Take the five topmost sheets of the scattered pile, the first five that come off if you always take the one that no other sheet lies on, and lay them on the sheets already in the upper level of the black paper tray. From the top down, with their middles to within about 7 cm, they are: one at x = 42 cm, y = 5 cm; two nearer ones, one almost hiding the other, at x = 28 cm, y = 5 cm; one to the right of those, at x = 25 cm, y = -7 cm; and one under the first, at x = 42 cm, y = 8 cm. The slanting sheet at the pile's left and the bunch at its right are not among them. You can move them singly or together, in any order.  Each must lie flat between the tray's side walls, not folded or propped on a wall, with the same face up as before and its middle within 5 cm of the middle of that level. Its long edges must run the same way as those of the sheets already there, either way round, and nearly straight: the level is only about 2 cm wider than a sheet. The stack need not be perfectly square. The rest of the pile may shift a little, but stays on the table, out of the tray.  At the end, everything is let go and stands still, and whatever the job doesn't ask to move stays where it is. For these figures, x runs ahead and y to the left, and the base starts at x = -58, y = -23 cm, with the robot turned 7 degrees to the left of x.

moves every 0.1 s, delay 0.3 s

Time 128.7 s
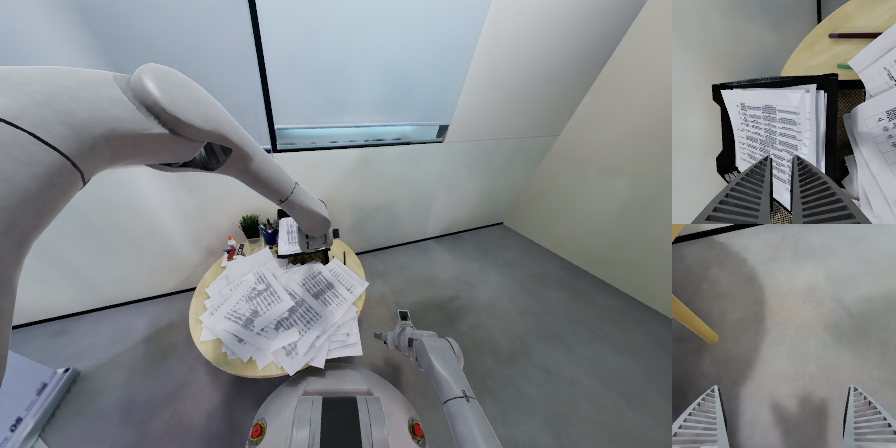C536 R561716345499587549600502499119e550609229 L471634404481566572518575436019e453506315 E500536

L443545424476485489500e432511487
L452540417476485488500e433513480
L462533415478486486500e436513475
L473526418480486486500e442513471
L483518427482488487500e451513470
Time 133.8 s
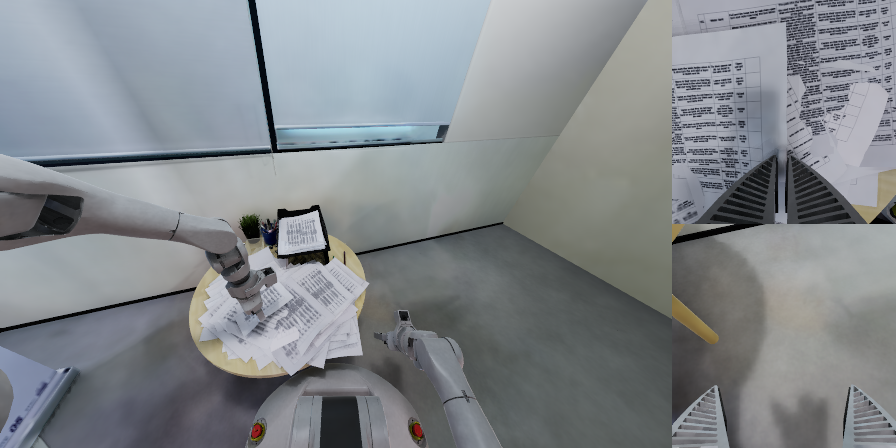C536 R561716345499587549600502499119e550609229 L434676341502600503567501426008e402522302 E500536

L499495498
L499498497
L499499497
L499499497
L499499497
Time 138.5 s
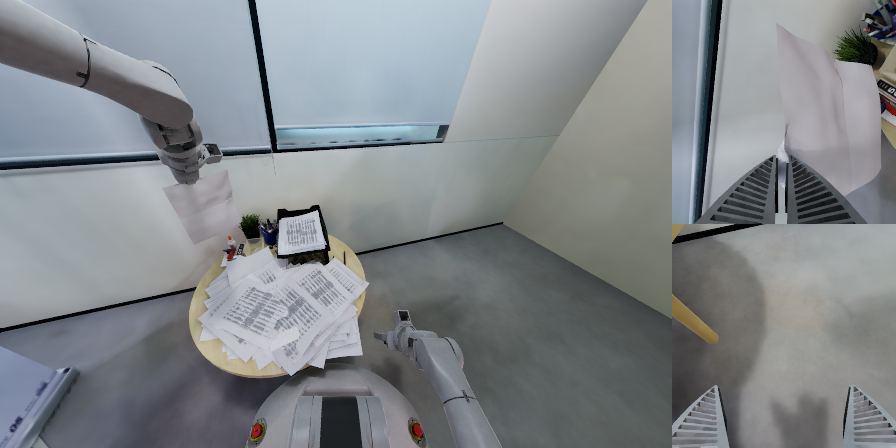C536 R561716345499587549600502499119e550609229 L371568409444557560542582461008e416476288 E500536

L551498575504513505500e548534536
L566503571503515504500e548538531
L578506565502516503500e547540526
L586508557502517503500e544541520
L589512547501517503500e540540515
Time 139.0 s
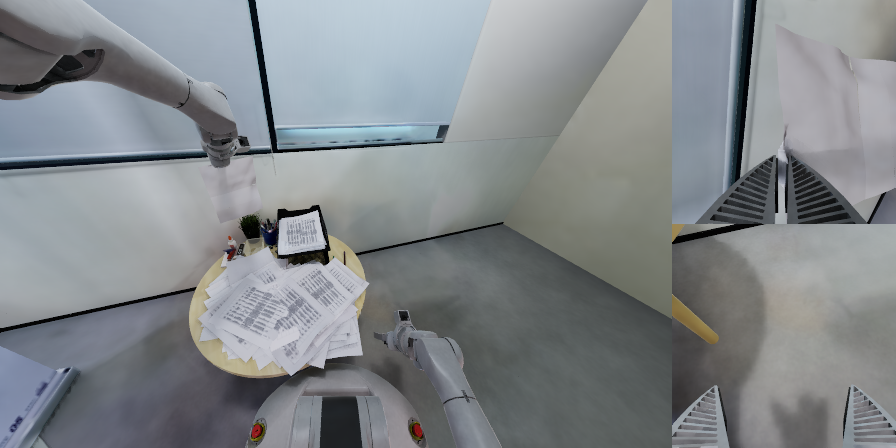C536 R561716345499587549600502499119e550609229 L386564444450549572530587461008e437488306 E500536

L589513537500516502500e536537510
L582514527500515501500e531533506
L570513518500512501500e525527503
L556511511500509500500e519520501
L533508506500505500500e511513501
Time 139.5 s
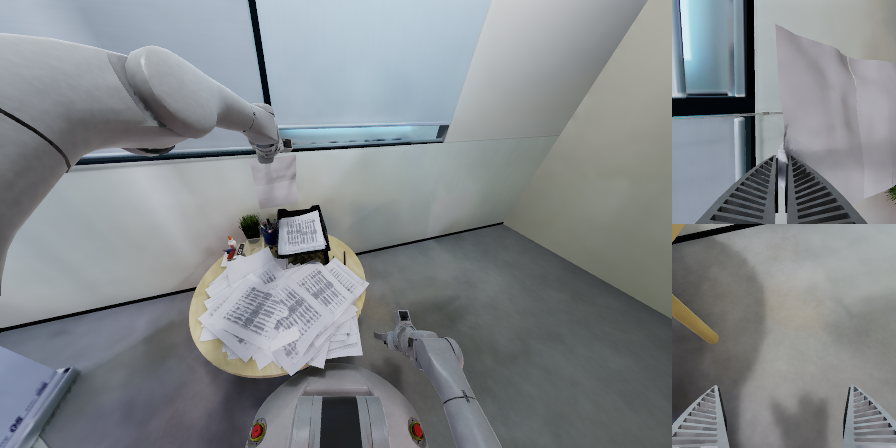C536 R561716345499587549600502499119e550609229 L426566469470545584515589457008e456505315 E500536

L514505502e505506500
L503503500
L499502499
L499502499
hold
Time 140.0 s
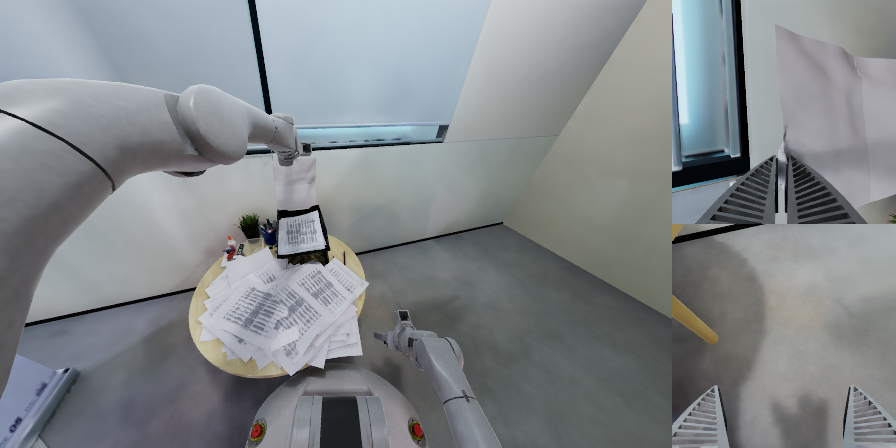C536 R561716345499587549600502499119e550609229 L445569473479545587510589456008e463513315 E500536

hold
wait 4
L500506500
L500511499
L500516499
L501518499
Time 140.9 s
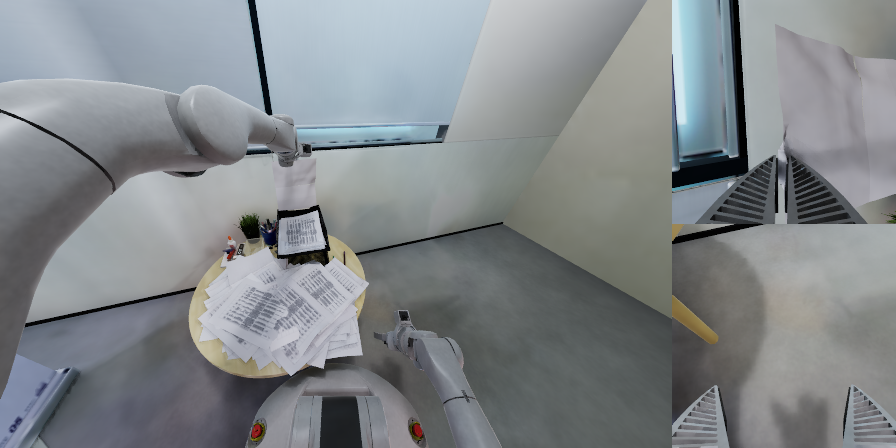C536 R561716345499587549600502499119e550609229 L445570473479545587510589456008e463513315 E500536

L501514499
L502513499e495504502
L502515499e496507502
L495520498498499500500
L498519499
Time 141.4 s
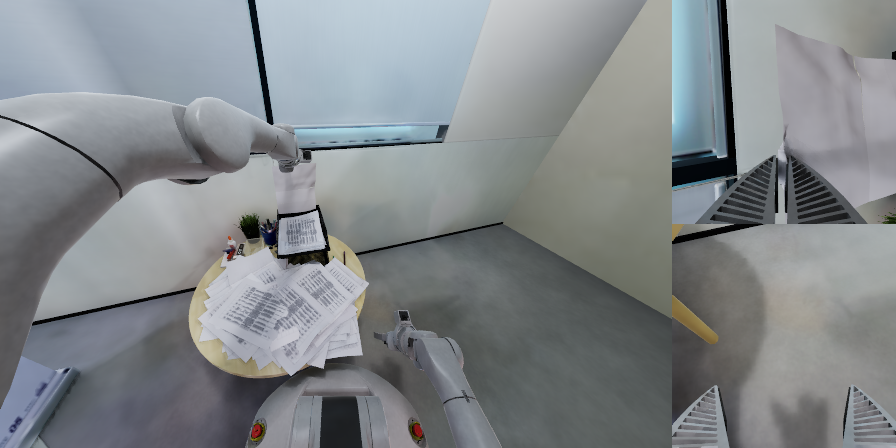C536 R561716345499587549600502499119e550609229 L445576473479545587510589456008e463516316 E500536

L503516499
L505515494498500500500
L506511490
L505507488e488478499
L503505487e487477499
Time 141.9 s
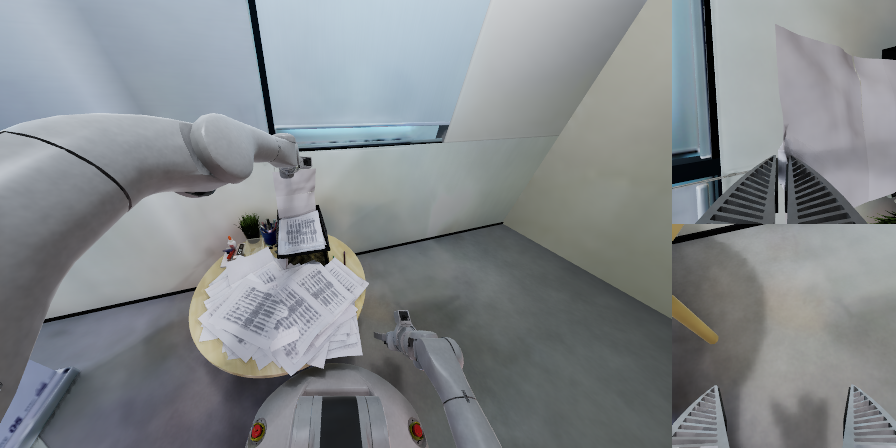C536 R561716345499587549600502499119e550609229 L444583472478546586511589455008e463519317 E500536

L497505487499500500500
L500505487
L501503488
L502505488499500499500
L502502492
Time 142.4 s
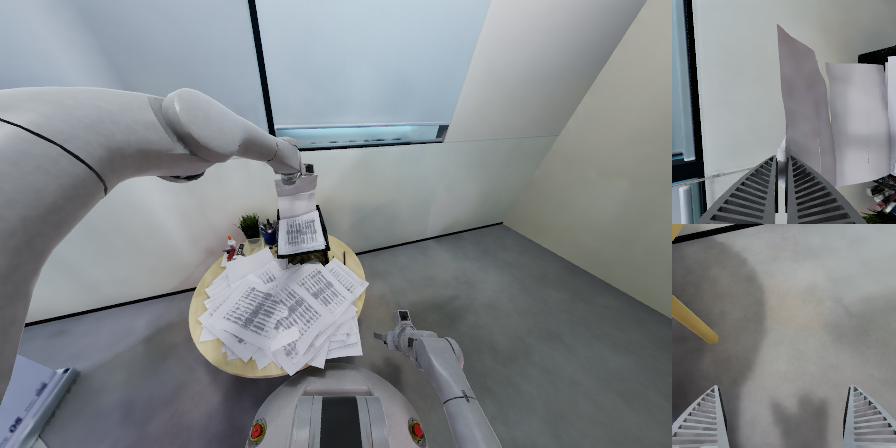C536 R561716345499587549600502499119e550609229 L447588466479548585511588453008e459512316 E500536

L502503493
L502506492
L502510489
L503509489499500500500
L503509489
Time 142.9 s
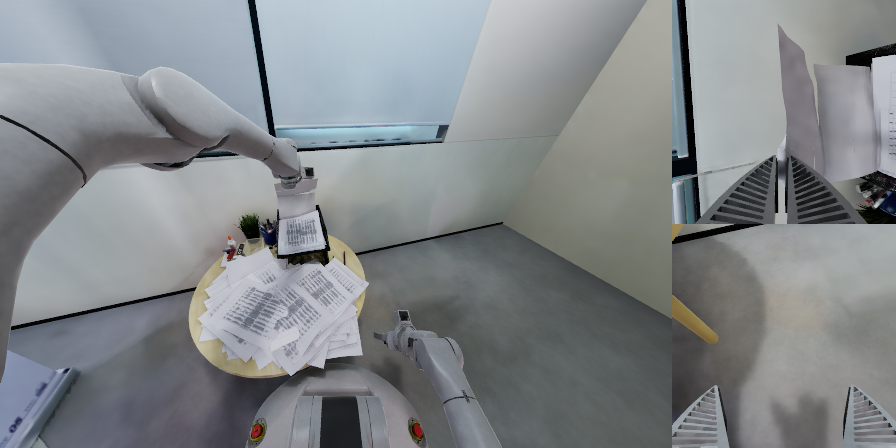C536 R561716345499587549600502499119e550609229 L447591461479549585511587453008e456507315 E500536

L503508490499500499500
L503509489
L503509490
L503510490499500500500
L502510489
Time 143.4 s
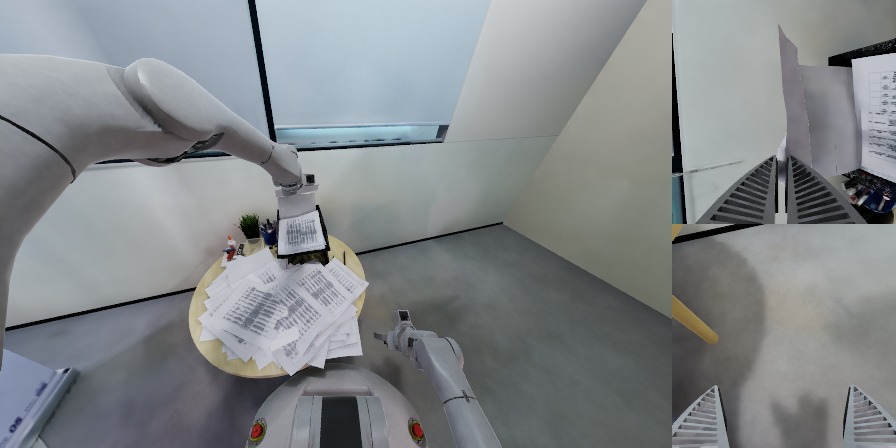C536 R561716345499587549600502499119e550609229 L449596456480550584512587451008e454505315 E500536

L503509489
L503509489499500499500
L503509490
L502509490
L503510489499500500500
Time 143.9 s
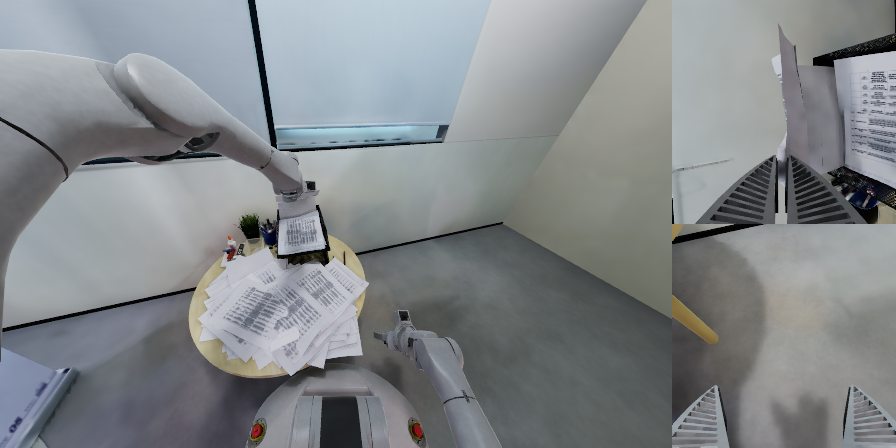C536 R561716345499587549600502499119e550609229 L450601450480551583512586450008e453504315 E500536

L503510489
L503510490
L503510490499500500500
L503512489
L503512489
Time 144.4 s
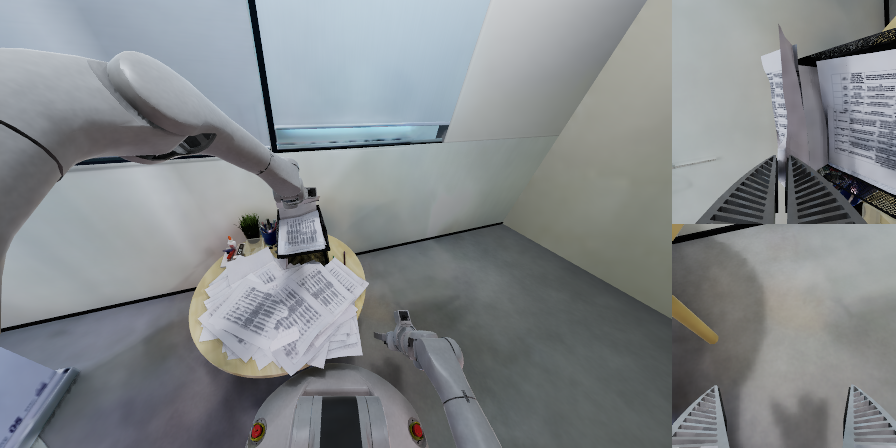C536 R561716345499587549600502499119e550609229 L451606445480552583512585449008e451504315 E500536

L503513489498500499500
L503513489
L503513489
L503514489
L503514489
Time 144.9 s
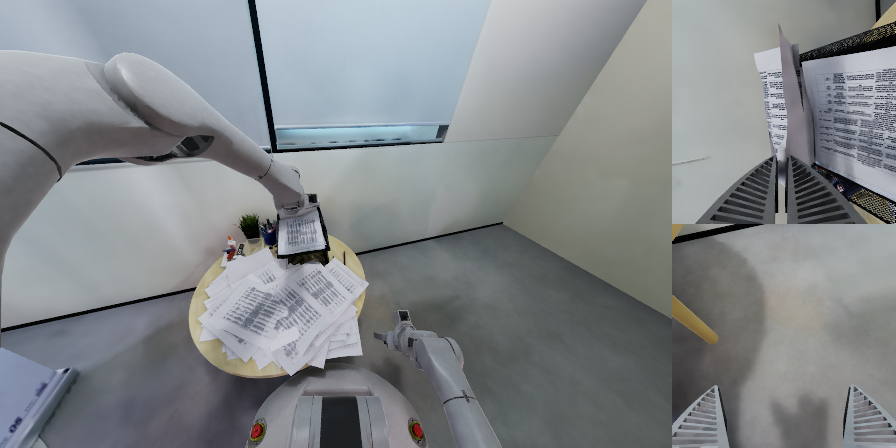C536 R561716345499587549600502499119e550609229 L452611441480553582512584448008e450504315 E500536

L503513489498500500500
L503513488
L504513489
L504514489
L503514489499500499500
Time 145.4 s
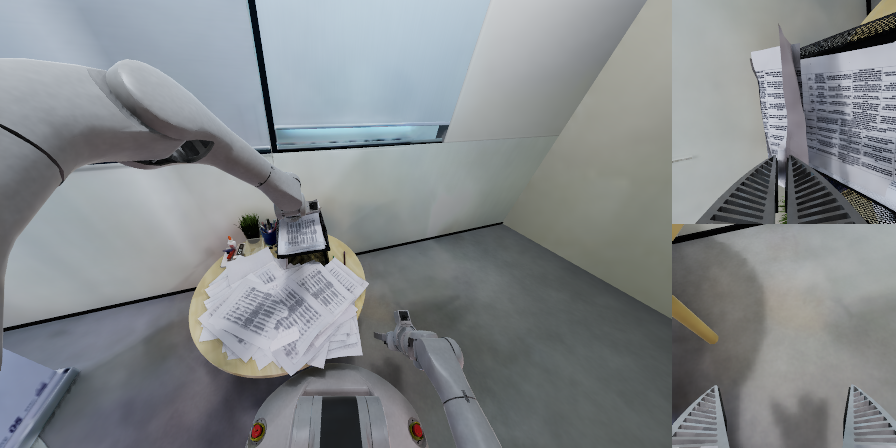C536 R561716345499587549600502499119e550609229 L453617436480555581512584447008e450506315 E500536

L503514489
L504513489498500499500
L505514489
L504513490
L503514489
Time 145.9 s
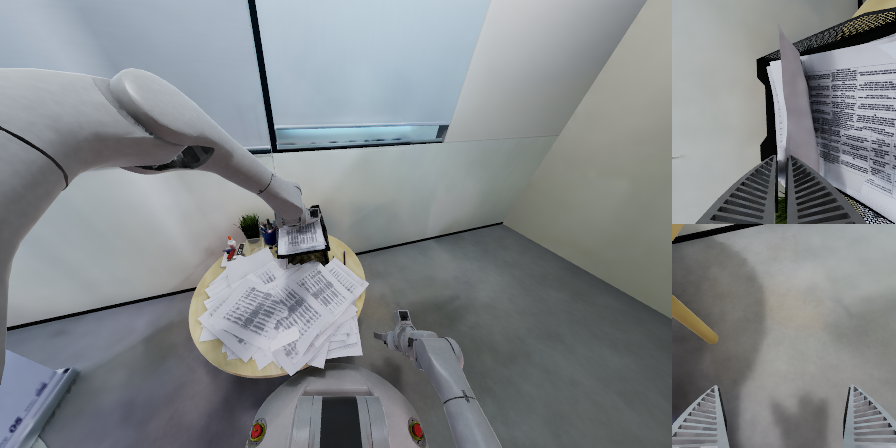C536 R561716345499587549600502499119e550609229 L454622431480556581513583446008e449507316 E500536

L504514489
L504514489498500499500
L504514489
L504513490
L505514489
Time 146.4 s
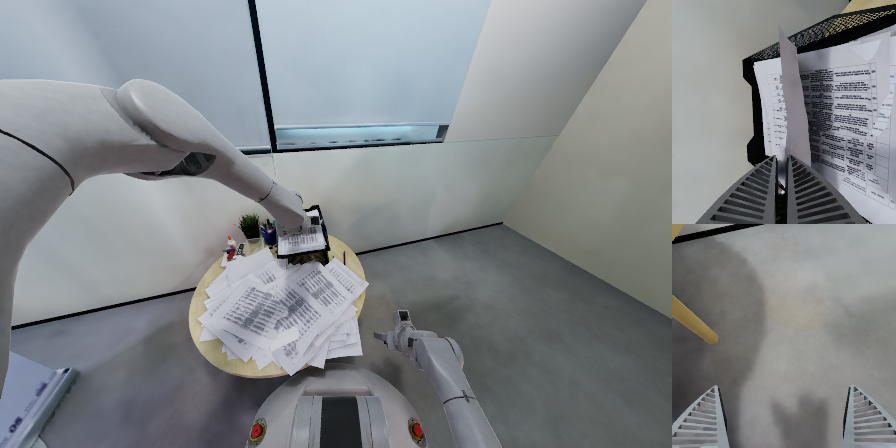C536 R561716345499587549600502499119e550609229 L455628426480557580513582445008e449510316 E500536

L505514489
L505514489498500499500
L505506489498500499514
L506497488499500499512
L504491488500500500507
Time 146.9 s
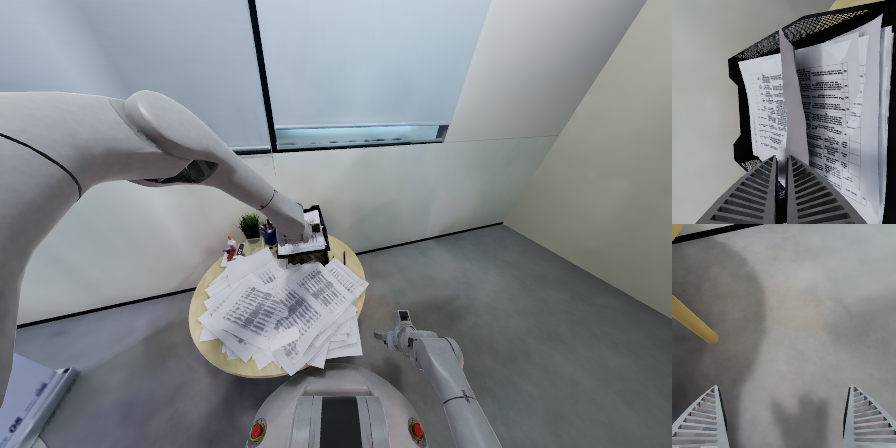C536 R561716345499587549600502499119e550609229 L455634421480558579513582444008e448512317 E500536

L502493494
L503493494
L504491491
L504490489
L503489489
